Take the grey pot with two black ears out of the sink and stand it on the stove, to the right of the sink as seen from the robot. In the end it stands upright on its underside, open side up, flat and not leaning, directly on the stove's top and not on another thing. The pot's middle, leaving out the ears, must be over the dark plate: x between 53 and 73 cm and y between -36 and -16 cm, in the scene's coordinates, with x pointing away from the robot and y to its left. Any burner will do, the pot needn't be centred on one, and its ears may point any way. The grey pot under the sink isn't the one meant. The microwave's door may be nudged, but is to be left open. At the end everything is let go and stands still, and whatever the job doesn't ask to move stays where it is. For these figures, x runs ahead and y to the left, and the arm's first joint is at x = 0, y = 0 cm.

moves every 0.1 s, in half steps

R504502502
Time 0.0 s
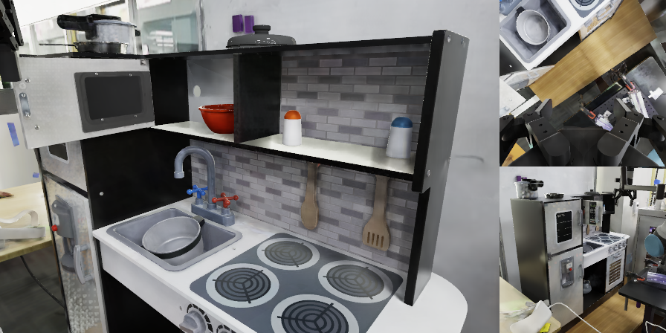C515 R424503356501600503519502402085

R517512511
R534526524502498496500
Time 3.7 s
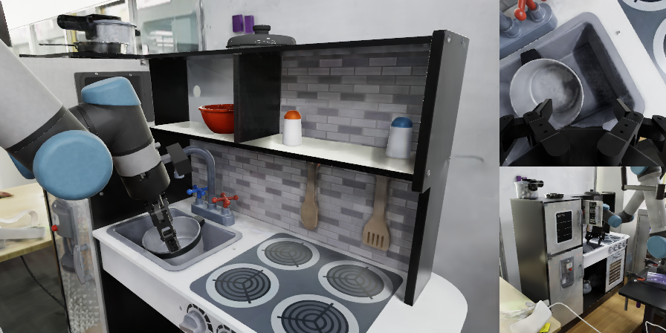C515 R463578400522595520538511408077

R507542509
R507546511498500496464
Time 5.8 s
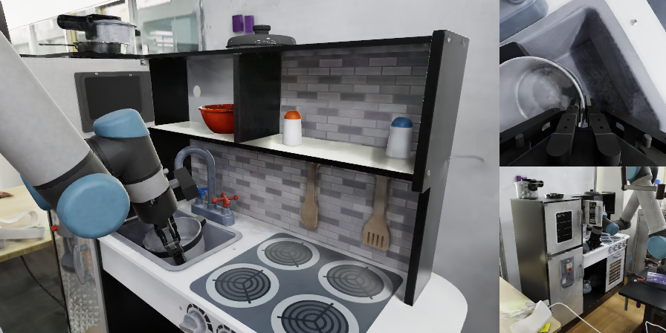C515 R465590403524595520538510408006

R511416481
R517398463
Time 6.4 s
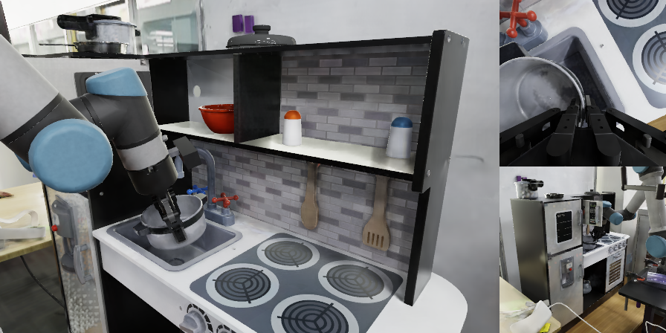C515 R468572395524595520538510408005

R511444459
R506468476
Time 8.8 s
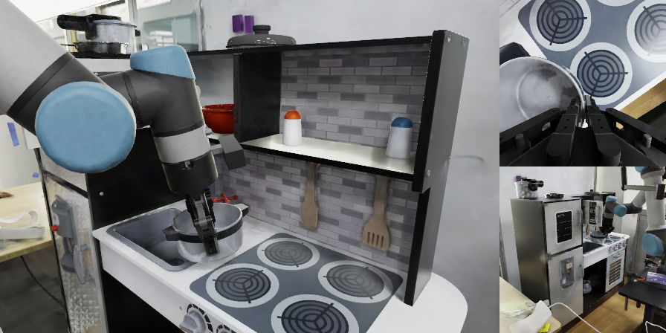C515 R487569373517598508518504402005

R616506338484542523495
R583504379489530517495
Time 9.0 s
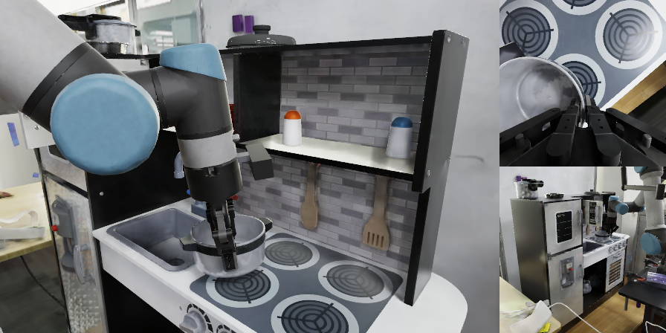C515 R495569363513599503509502400005

R552500419491520511495
R529500456496510506495
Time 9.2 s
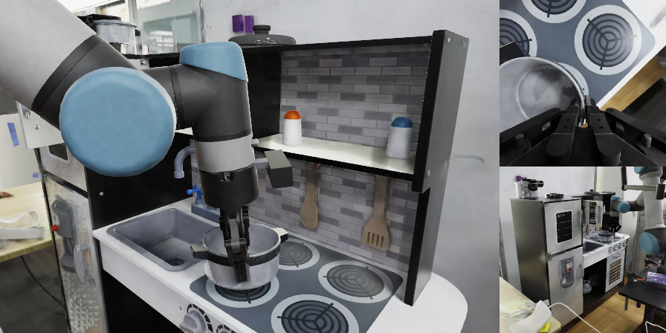C515 R498569358510599500505500400005

R514498477498506502495
R507498488
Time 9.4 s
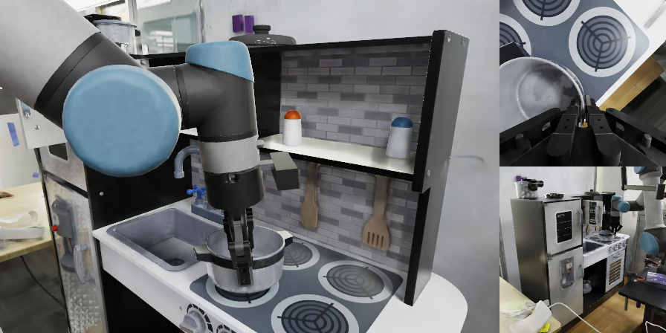C515 R499569356510600500503499400005

R505498492
R502498496
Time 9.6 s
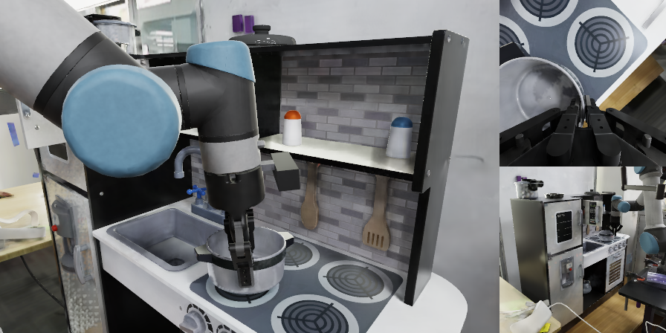C515 R499569356510600500503499400005

R502498498
hold
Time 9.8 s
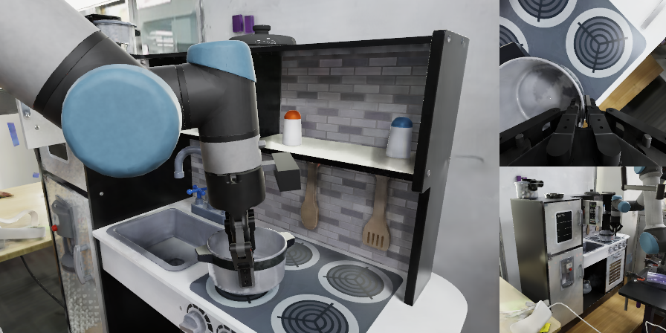C515 R500569355510600499502499400005

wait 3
R500508500
R500516500
R500520500
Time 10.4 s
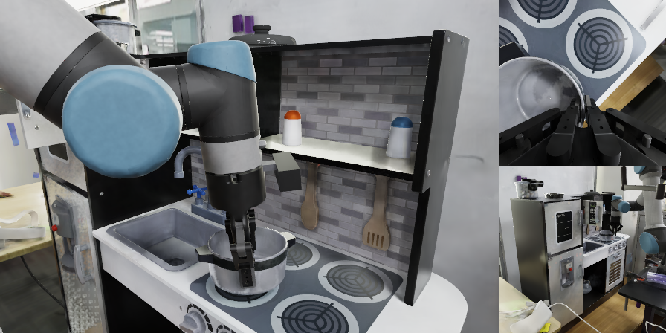C515 R500570355510599500502499400005

R498524500
R498522500
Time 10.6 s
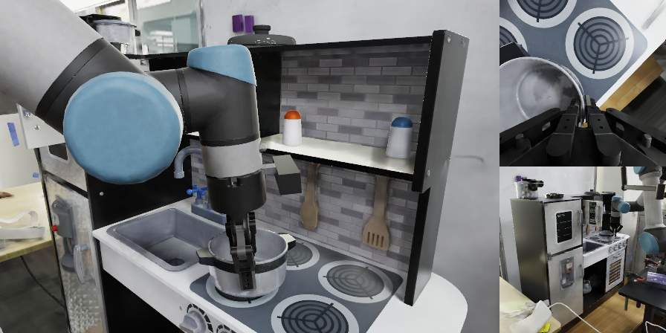C515 R500571356510599500502499400005

R498520500
R498516500500500502540
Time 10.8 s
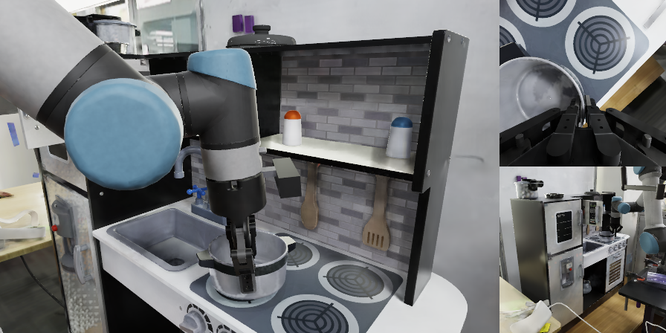C515 R500572356510599500502499400005

R496512500500500502540
R496506500500500502540
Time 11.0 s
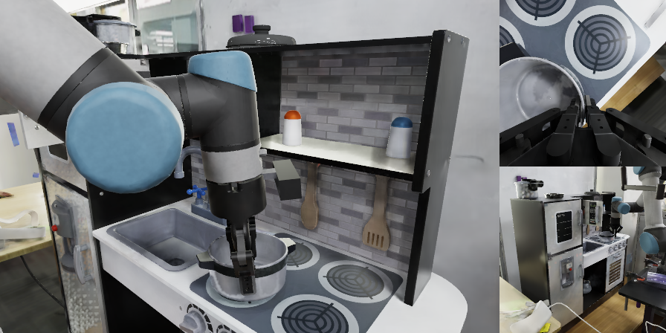C515 R500572356510600500502499400012

R498504500500500500540
R496482498500500500540
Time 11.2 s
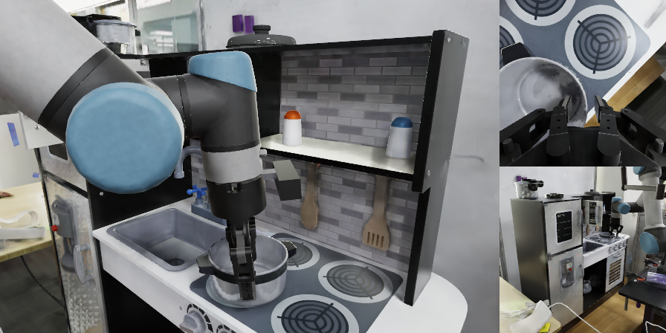C515 R500572356510600500502499400033

R494462496500500500540
R487432487500500500540
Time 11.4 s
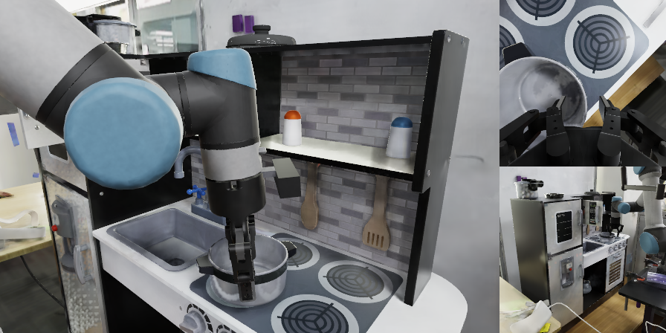C515 R500571355510600499502499400051

R480408477500500500540
R467390460500498500528
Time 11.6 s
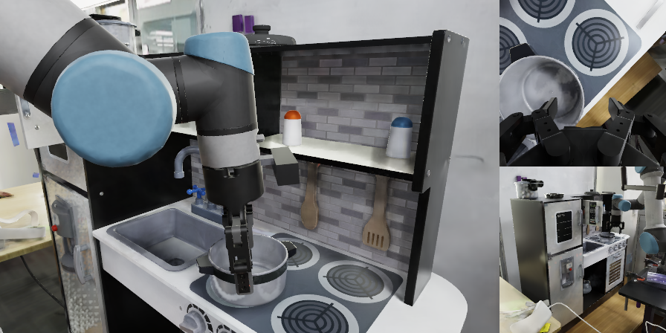C515 R499566354510600499502499400077

R456376445500498500514
R461402453
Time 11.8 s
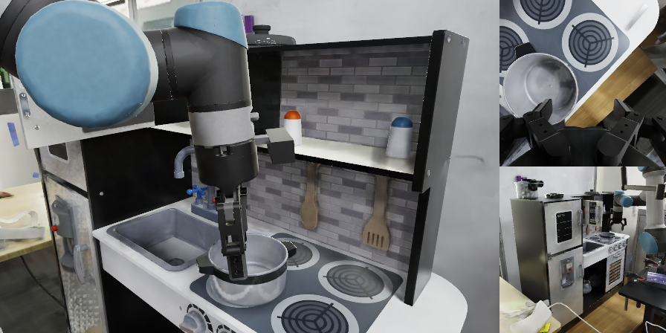C515 R497558351510600499503499400085

R468432466
R479462479
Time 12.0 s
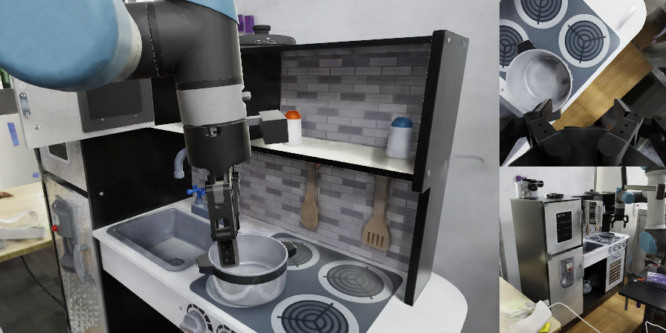C515 R495553349510600499503499400085

R489482489
R494494496
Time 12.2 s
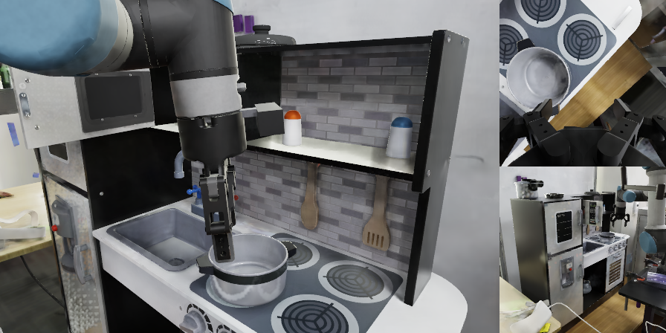C515 R494551348510600499503499400085

hold
R502506504
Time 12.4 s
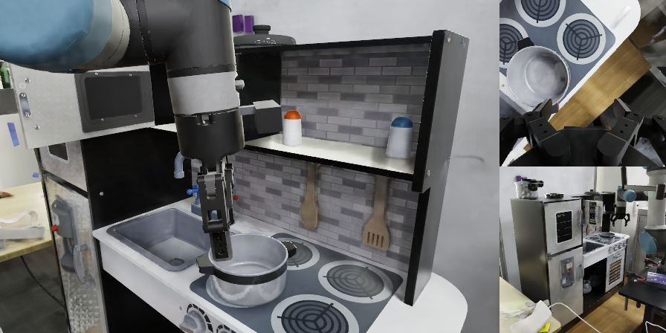C515 R493551347510600499503499400085

R502508504
R504508504
R504508504
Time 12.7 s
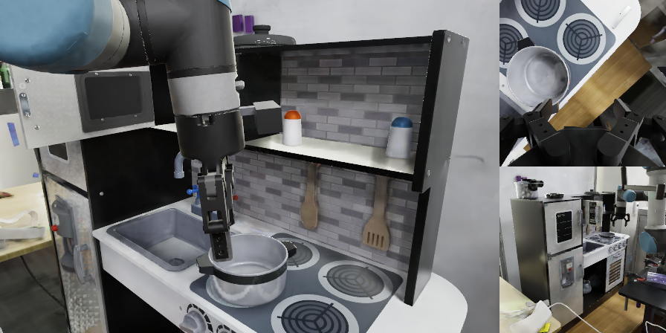C515 R493551347510600500503499400085

R502506504
R502504502
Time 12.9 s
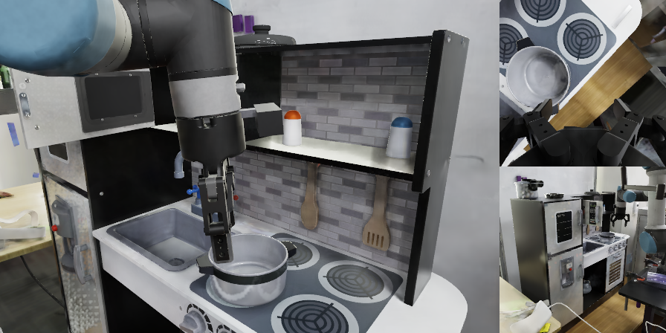C515 R493552348510600500503499400085

hold
hold
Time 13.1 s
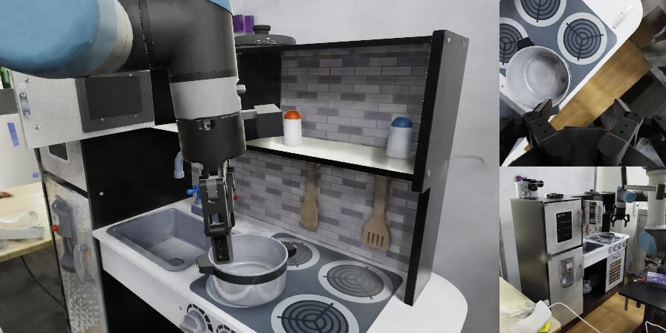C515 R493552348510600500503499400085

hold
hold
